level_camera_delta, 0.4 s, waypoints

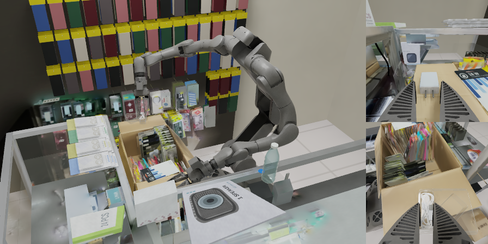R -269 1204 1865, 6 84 -54, -100 4 -4, 30. L -69 1218 1191, -88 38 -28, -31 0 95, 60. Camera 1443, 0 56 83, 100 0 0

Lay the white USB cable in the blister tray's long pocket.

R502508499501500499514 L494504500500500501494
